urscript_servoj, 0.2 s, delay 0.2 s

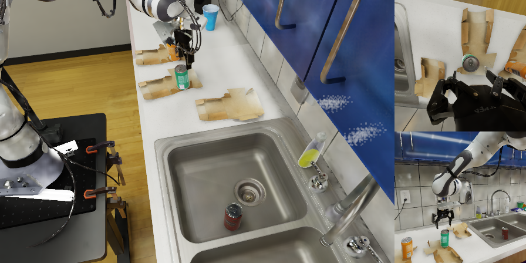R joints 28 30 4 -102 -3 132 21, 564 337 132, 1 -1 -100, -17 98 -1, 87. Camera 407 -573 789, 14 62 -77, 97 -22 0
servoj([0.4813, 0.5174, 0.0678, -1.7874, -0.0551, 2.3049, 0.3579])
rq_move(1)

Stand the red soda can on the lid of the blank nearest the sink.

servoj([0.3755, 0.4116, 0.0596, -1.9552, -0.0364, 2.3660, 0.1683])
rq_move(0)
